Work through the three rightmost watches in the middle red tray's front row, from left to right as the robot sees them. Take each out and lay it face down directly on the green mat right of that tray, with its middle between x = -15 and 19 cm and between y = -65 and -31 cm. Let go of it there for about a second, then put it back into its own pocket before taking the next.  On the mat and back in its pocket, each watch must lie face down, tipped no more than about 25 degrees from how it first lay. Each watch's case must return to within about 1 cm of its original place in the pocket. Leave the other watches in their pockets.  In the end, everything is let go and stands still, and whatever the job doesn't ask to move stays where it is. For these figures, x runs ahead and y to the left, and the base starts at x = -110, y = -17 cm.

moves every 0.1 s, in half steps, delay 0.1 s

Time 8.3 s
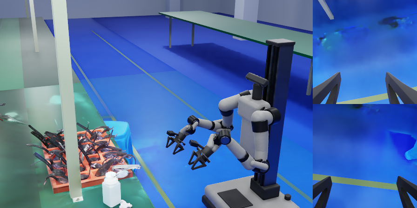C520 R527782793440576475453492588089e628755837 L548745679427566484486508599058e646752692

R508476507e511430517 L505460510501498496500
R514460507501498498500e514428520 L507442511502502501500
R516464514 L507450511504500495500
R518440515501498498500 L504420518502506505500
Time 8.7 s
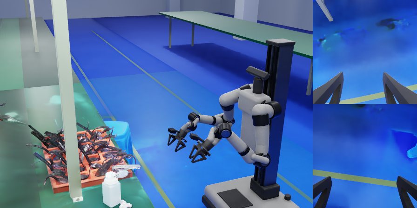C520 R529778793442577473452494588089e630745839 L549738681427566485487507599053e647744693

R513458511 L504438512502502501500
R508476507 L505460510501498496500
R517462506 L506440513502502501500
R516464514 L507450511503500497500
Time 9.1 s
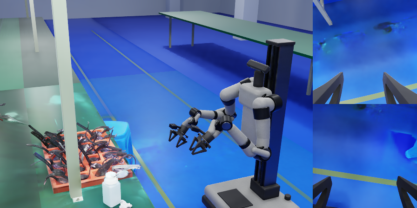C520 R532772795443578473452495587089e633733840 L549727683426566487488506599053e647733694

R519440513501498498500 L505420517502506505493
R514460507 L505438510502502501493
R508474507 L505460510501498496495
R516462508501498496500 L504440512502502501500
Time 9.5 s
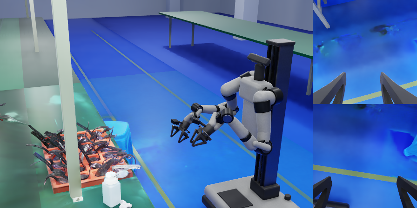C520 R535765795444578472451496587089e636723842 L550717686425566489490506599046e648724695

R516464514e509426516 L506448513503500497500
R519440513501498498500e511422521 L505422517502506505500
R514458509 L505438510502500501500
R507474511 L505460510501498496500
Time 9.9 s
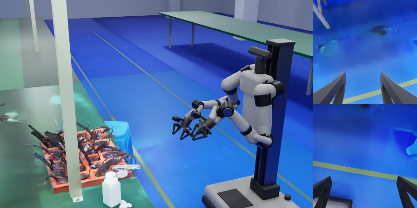C520 R538758797446579471450497586089e638712844 L550706688424565491492505600046e649715696

R515462512501498498500 L505442515502502501500
R513462517 L505448510503500497500
R517440513501498498500 L504420518502506505493
R515460505 L503438514502502501493
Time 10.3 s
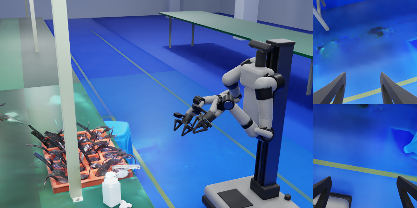C520 R541753798447580470449498586089e640701845 L551698690425566492493503600043e649705697

R505472508 L505460510501498496500
R516460508501498496500 L504440512502502501500
R514460514 L505448510503500497500
R517440511501498498500e508420520 L500422517503508503500
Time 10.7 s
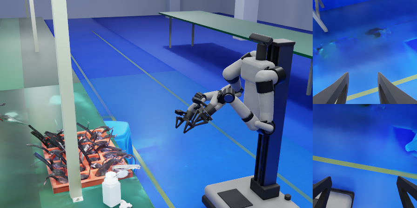C520 R543746800448580471449499586089e641690846 L551690693425566495495502600039e650696698

R514460507e502422518 L505440510502502501500
R505472510 L505460508501498496500
R512458513503498499500 L501438509502502501500
R509458516 L505442515503500499500
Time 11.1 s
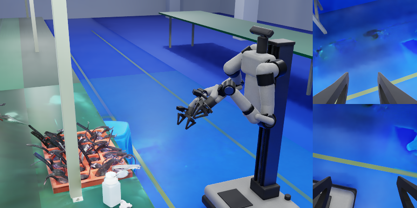C520 R547742800451582469448501585089e642679848 L551681695426567496496501600039e650686698

R509448512 L503438514502502501500
R511472504 L507454509501498498500
R511464510501498498500 L505444510503500499500
R507474509 L507458509
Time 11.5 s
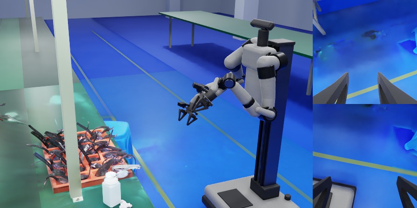C520 R549737801452582469447502585089e643669848 L552673697426568497497501600039e650678699

R500476506 L505470504
R500490506e493470508 L503486503
R496494505e493484508 L502496501
R498498506
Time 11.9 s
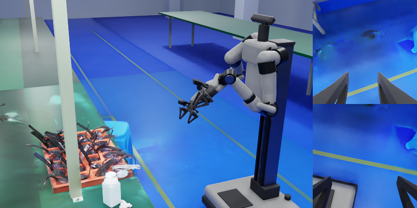C520 R549734801453582468447502584089e643663849 L552669698427568498497500600039e651673700

R495498507
R496496505
R497498503
R499498504 L500496500
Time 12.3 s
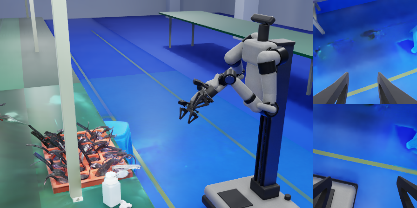C520 R549734801453582468447502585089e643663849 L552669698426568498497500600039e652673700

R499498504
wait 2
B505499500
B510498500
B514498500
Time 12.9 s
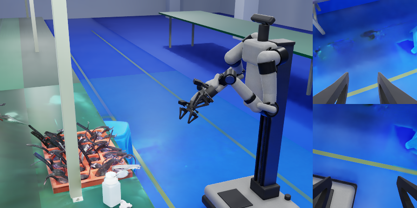C520 R549734801452582468447502585089e642663849 L552669698426568498497500600039e651673700

B518497500
B519497500
B519496500
B519496500
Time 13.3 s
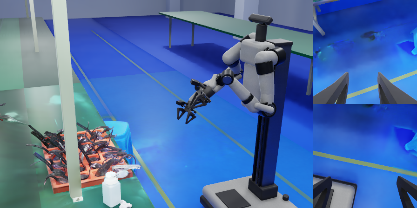C520 R544734800452582468447502585089e638663848 L548669697426568498497500600039e647673699

B519496500
B520496500
B520496500
B520496500
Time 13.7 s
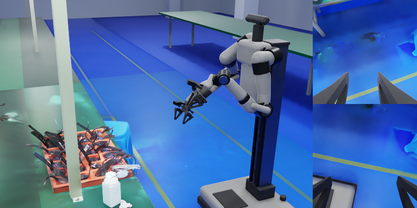C520 R540734800452582468447502585089e634663847 L543669696426568498497500600039e643673698

B520496500
B519496500
B519496500
B519496500
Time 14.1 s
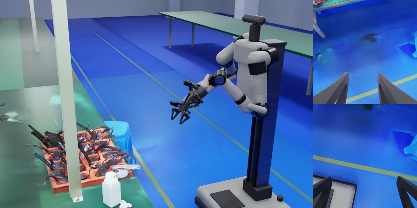C520 R535734799452582468447502585089e629663846 L538669695426568498497500600039e638673697

B519496500
B519496500
B519496500
B519497500
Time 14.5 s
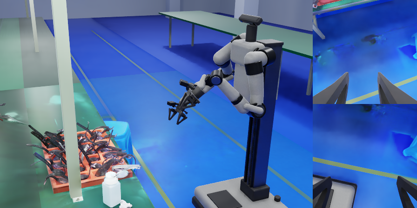C520 R531734798452582468447501585089e624663845 L534669694426568498497500600039e633673696

B520497500
B520497500
B520496500
B520496500
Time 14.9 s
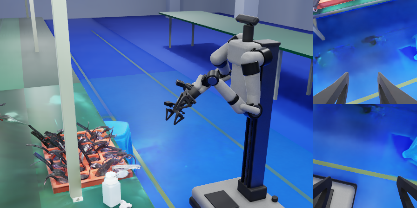C520 R525734796452582468447501585089e619663844 L528669693426568498497500600039e628673695

B519496500
B519496500
B519496500
B519496500
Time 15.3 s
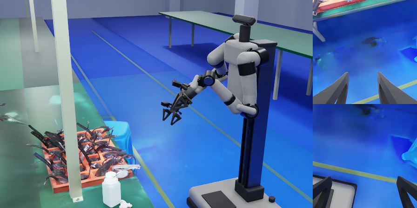C520 R520734796452582468447501585089e614663843 L523669692426568498497500600039e623673694

B519496500
B520496500
B520496500
B520496500
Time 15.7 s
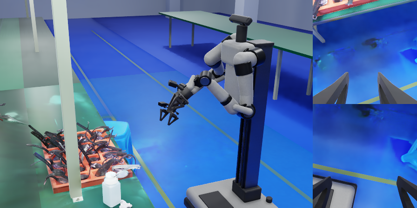C520 R516734795452582468447501585089e609663842 L519669691426568498497500600039e618673693

B520496500
B519496500
B519496500
B519496500
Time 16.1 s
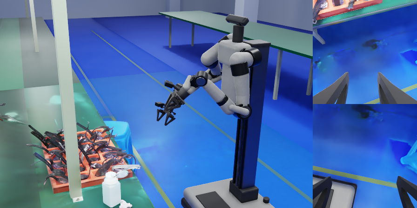C520 R511734794452582468447501585089e604663841 L514669690426568498497500600039e613673692

B519496500
B519496500
B519496500
B519496500
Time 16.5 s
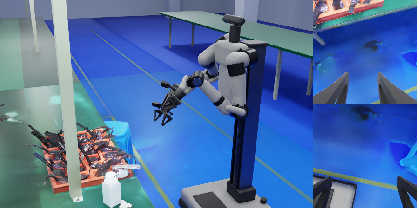C520 R506734793452582468447501585089e600663841 L510669689426568498497500600039e609673691

B520497500
B520497500
B520497500
B520496500
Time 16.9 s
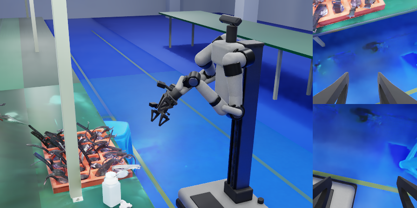C520 R502734792452582468447501585089e595663840 L505669688426568498497500600039e604673690

B519496500
B519496500
B519496500
B519496500
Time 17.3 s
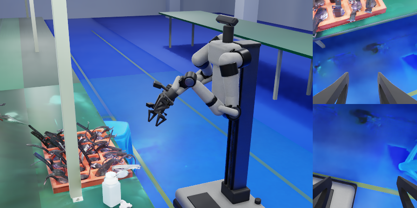C520 R497734791452582468447501585089e590663839 L500669687426568498497500600039e600673689

B520496500
B520496500
B520496500
B519496500
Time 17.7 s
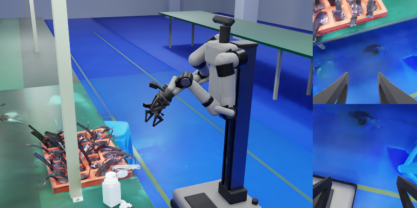C520 R491734790452582468447501585089e585663838 L494669686426568498497500600039e594673688

B519496500
B519496500
B519496500
B519496500
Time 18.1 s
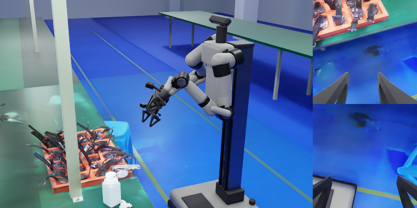C520 R487734789452582468447501585089e580663837 L490669685426568498497500600039e589673687

B519496500
B520496500
B520496500
B520496500
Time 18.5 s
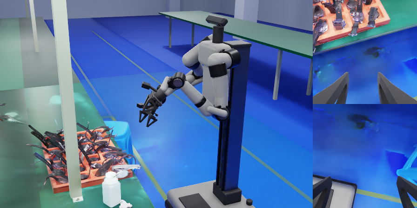C520 R482734788452582468447501585089e575663836 L485669684426568498497500600039e584673686

B520496500
B519496500
B519497500
B519497500
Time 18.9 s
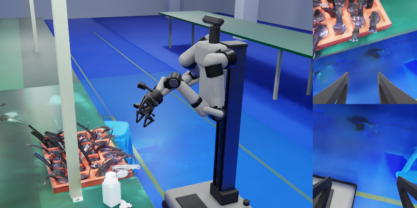C520 R477734787452582468447501585089e570663835 L480669684426568498497500600039e580673685

B519497500
B519496500
B519496500
B520496500
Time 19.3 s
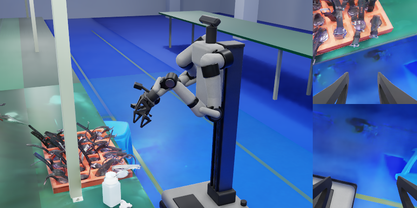C520 R472734786452582468447501585089e566663834 L475669682426568498497500600039e575673684

B520496500
B520496500
B519496500
B519496500
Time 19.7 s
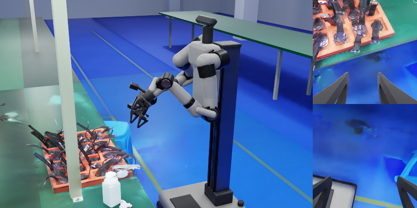C520 R467734785452582468447501585089e561663833 L470669682426568498497500600039e570673683

B519496500
B519496500
B520496500
B520496500
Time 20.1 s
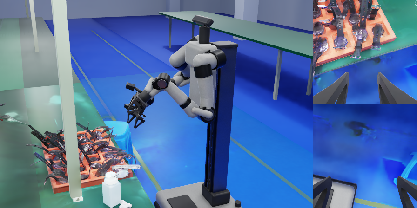C520 R462734784452582468447501585089e556663832 L466669681426568498497500600039e565673682

B520496500
B519496500
B519496500
B519496500
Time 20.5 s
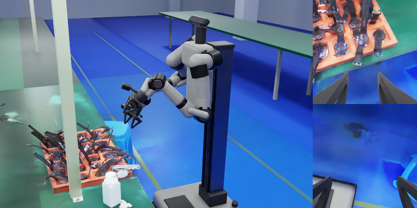C520 R458734783452582468447501585089e551663831 L461669680426568498497500600039e560673681

B519496500
B519496500
B515497500
B510498500
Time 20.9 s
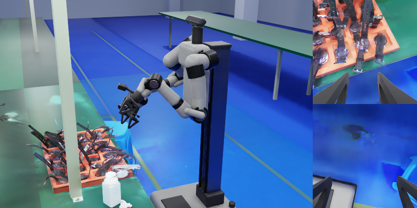C520 R453734783452582468447501585089e547663830 L456669679426568498497500600039e556673681

B505499500
hold
hold
hold
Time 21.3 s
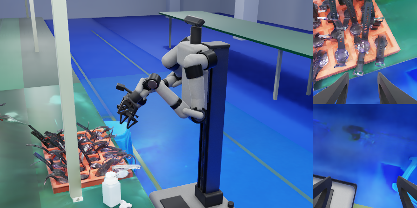C520 R452734782452582468447501585089e545663830 L455669679426568498497500600039e555673680

L500514489492496497500
L498530476488494493500
L500552460483490489500
L500566449479488488500
L499558457481490489500
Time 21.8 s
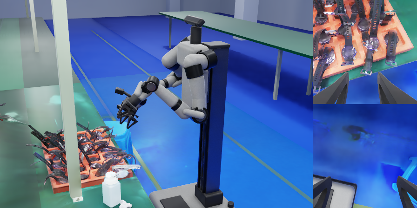C520 R452734782452582468447501585089e545663830 L454675674429570489493509599039e556672678

L502548465484494490500e508500503
L500530477489496494500e505504510
L502522488493496495500
L499514497
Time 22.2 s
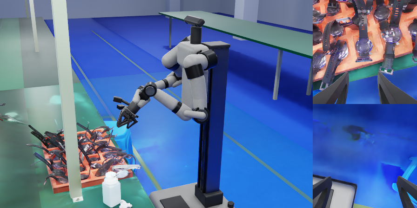C520 R452734782452582468447501585089e545663830 L454684667434572478489520597039e558672678

L500510494
L499506496
L501504496e500504511
L501502496e500504513
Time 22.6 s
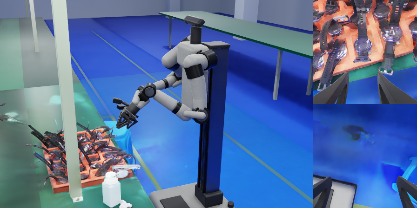C520 R452734782452582468447501585089e545663830 L454685666434572477488521597039e558672678

L503502503
L502500507
hold
hold
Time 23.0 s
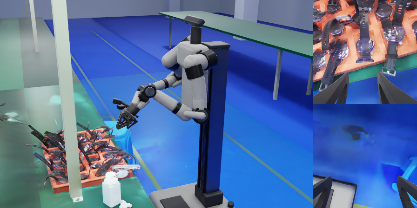C520 R452734782452582468447501585089e545663830 L454685666434572477488521597039e558673679

hold
hold
L489514496
L476528491
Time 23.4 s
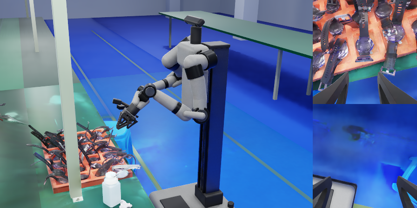C520 R452734782452582468447501585089e545663830 L454686666435572477488521597039e558673679

L465542485
L459540483
L462528486
L472520490e482500515
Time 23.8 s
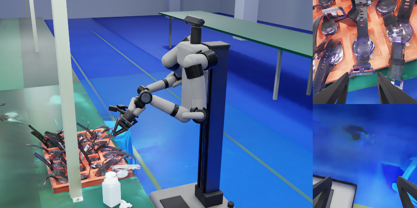C520 R452734782452582468447501585089e545663830 L448696664436573477488520597039e556673679

L479508492e488502517
L485504499
L492502499500502500462
L494500498500502500462
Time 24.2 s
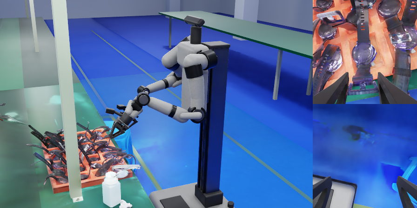C520 R452734782452582468447501585089e545663830 L446697663435573477488520597025e554673681

L496500499499500502476
L496498499499500502482
L497498497497500501482
L497496497497500501482
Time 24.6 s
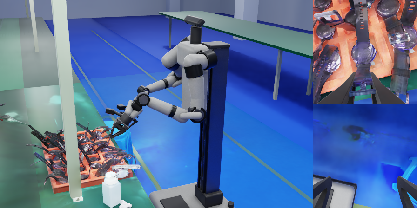C520 R452734782452582468447501585089e545663830 L446697663435573477488520597020e554673681

L499490497
L499480497
L499462497
L498446499
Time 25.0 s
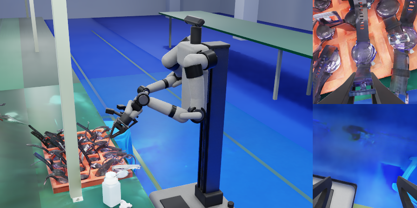C520 R452734782452582468447501585089e545663830 L446696663435573477489521597020e554672681

L506434513
L518430528
L516444527
L511460523
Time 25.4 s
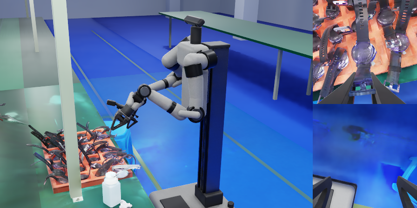C520 R452734782452582468447501585089e545663830 L448685665435572476488522597020e552672680

L506480513
L501488509
L501494504
L501496504
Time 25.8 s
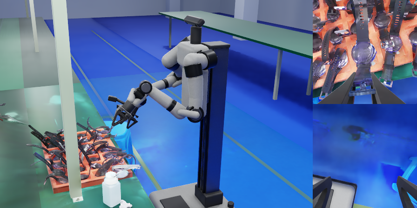C520 R452734782452582468447501585089e545663830 L449682667435572476488522597020e551672681

L501496504
L501496504
L501494503
L499494502
L500496500
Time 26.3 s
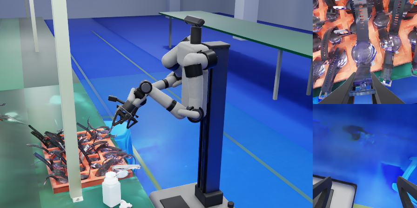C520 R452734782452582468447501585089e545663830 L449682667435572476488521597020e551672681

hold
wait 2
L498494516500502500490
L498488535500506500490
L490482569500512500490
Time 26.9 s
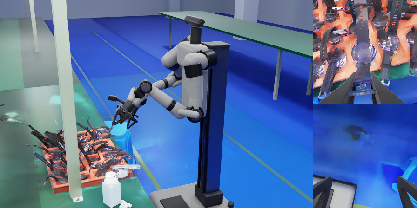C520 R452734782452582468447501585089e545663830 L449682669435572477489521597020e551672682

L484478586500514500490
L470486600502516501490
L461492596500516500490
L455500599498516499490
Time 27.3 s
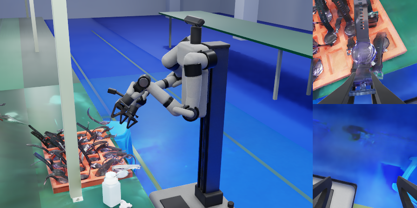C520 R452734782452582468447501585089e545663830 L445679688433573486501520598019e546672687

L453496600497518501490e458490544
L443498596499518504490
L437502596501518503490
L429510589500516500490
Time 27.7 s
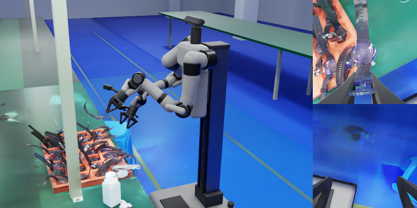C520 R452734782452582468447501585089e545663830 L436680708432573494514521597019e537669694

L423510583499516502490
L419512577501516503490
L418512574501516503490
L421520569499514502490
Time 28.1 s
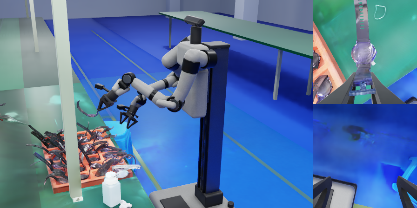C520 R452734782452582468447501585089e545663830 L419685726432573503526520595019e525662701

L425524566499512504490
L447540547499510502490
L466552528500506500490
L482550508e497498520
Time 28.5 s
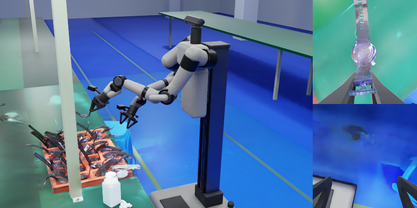C520 R452734782452582469447501585089e545663830 L409693737431572508532521592019e518656706

L493544502e505504517
L496524505
L500522506
L500518500
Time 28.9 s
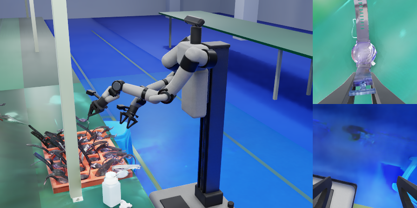C520 R452734782452582469447501585089e545663830 L407698737432573507532521592019e518656708

L500512500
L498506499499500502530
L500506500499502502530
L500506500500502500526
